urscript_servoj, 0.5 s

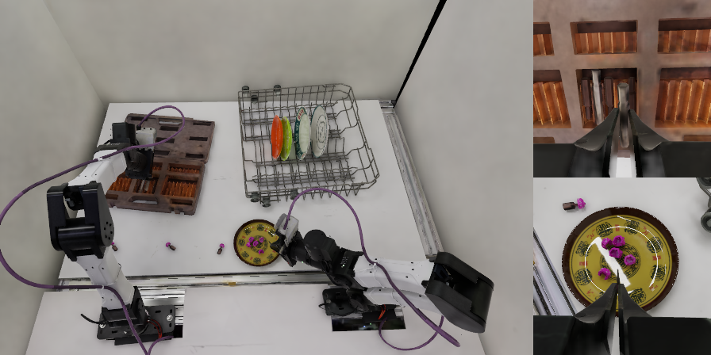R joints 54 55 4 26 0 0, 165 -81 65, 54 74 -40, 81 -59 0, 2. L joints 0 110 79 -32 5 10, 433 301 72, 46 -8 -89, -19 -98 0, 11. Camera -166 -9 984, 52 -7 -85, -10 -99 2
servoj([0.9429, 0.9515, 0.0741, 0.4572, 0.0040, 0.0014]) # right
rq_move(248) # right
servoj([0.0048, 1.9264, 1.3791, -0.5523, 0.0849, 0.1736]) # left
rq_move(222) # left

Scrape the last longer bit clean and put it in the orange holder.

servoj([0.9429, 0.9515, 0.0741, 0.4547, 0.0051, 0.0015]) # right
rq_move(255) # right
servoj([0.0124, 1.9421, 1.3886, -0.5477, 0.0990, 0.1747]) # left
rq_move(255) # left
